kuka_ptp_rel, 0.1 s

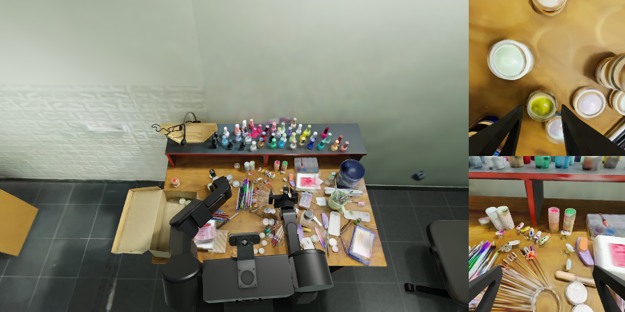R joints 4 5 -1 -104 -5 0 32, 447 -225 124, 93 1 -37, 1 -100 -1, 99. L joints 44 -8 -62 66 53 73 -66, 506 99 35, 19 10 -98, 43 -90 -1, 42. Camera -109 28 1403, 52 -2 -85, -6 -100 -2

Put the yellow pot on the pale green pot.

L: PTP_REL {A1 -0.23, A2 0.18, A3 0.37, A4 -0.46, A5 0.03, A6 -0.49, A7 0.47}
L: GRIP(43.4)
